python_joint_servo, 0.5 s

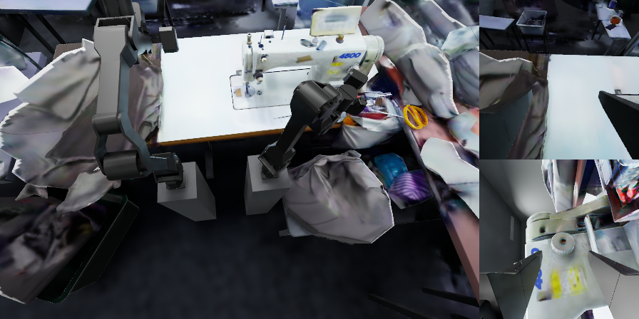R joints -59 99 24 68 -20 95, 264 -490 136, 78 -62 -10, 0 16 -99, 58. L joints 0 70 74 -44 0 0, 355 171 285, 76 0 -65, 0 -100 0, 85. Camera -237 -32 774, 36 -4 -93, -11 -99 0
right.servo_j([-1.027, 1.725, 0.420, 1.195, -0.352, 1.651])
right.gripper.move(0.058)
left.servo_j([0.005, 1.229, 1.283, -0.764, 0.005, 0.007])
left.gripper.move(0.085)

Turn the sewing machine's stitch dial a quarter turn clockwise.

right.servo_j([-0.995, 1.813, 0.530, 1.177, -0.320, 1.659])
right.gripper.move(0.059)
